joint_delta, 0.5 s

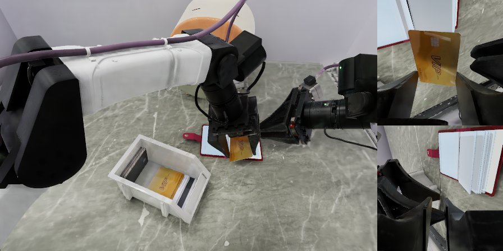R joints -5 93 48 -11 -48 30, 334 -194 101, 44 71 -55, -9 -57 -82, 20. L joints -50 140 127 -56 14 -44, 298 -143 74, 4 -42 -91, -14 -90 41, 53. Camera -14 -20 501, 66 -1 -75, 1 -100 3

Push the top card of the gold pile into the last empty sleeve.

R505505495511502506501 L500502500500500500497
